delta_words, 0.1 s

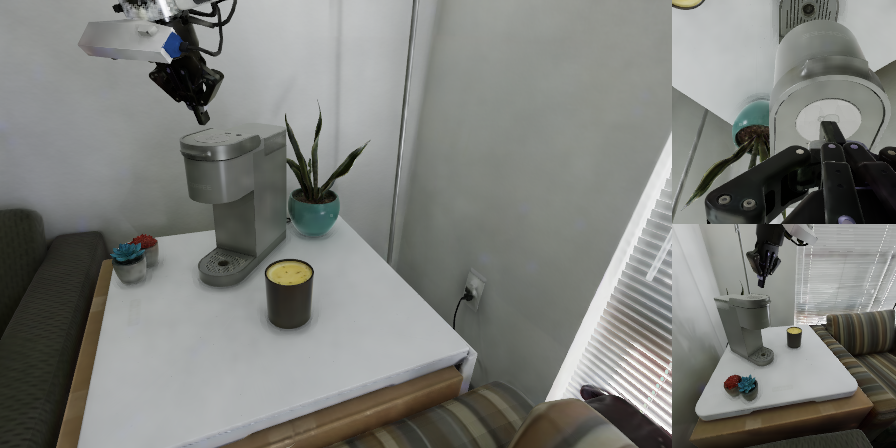R -225 126 648, 13 91 38, -95 0 32, 0. Camera 478, 2 44 90, 100 -6 0

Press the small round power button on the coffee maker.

R right 34 down 10 away 59 tipaway 5 ccw 1 tipright 2 open 1
